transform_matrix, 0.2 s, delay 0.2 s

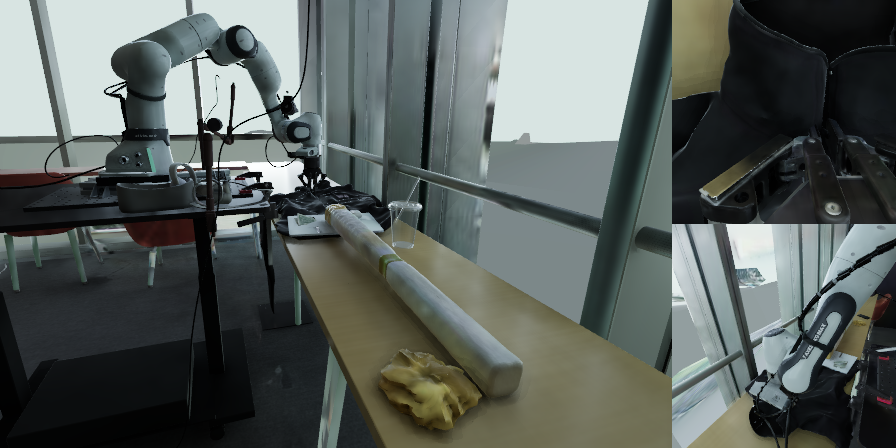R 586 289 43, 0 1 -100, 100 5 0, 13. Camera 258 -1316 372, 25 93 -28, 96 -26 0
matrix: -0.046 0.999 0.000 0.586 0.999 0.046 0.010 0.289 0.010 0.001 -1.000 0.043; gripper: 0.013

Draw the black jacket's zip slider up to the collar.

matrix: -0.010 1.000 -0.004 0.592 1.000 0.010 -0.001 0.333 -0.001 -0.004 -1.000 0.050; gripper: 0.000
